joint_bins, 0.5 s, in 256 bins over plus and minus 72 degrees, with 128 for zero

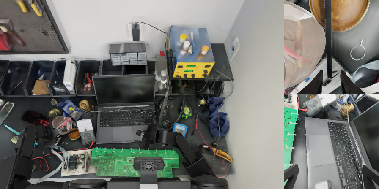R joints -15 13 30 -116 -21 45 58, 328 39 154, 36 76 -54, 91 -17 37, 96. L joints 13 -66 -19 74 18 -68 -31, 336 514 36, 16 -9 -98, -93 -35 -12, 26. Camera -22 20 1180, 49 -1 -87, -2 -100 0

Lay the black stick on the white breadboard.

128 128 128 128 128 128 128 246 128 129 127 127 126 128 129 66
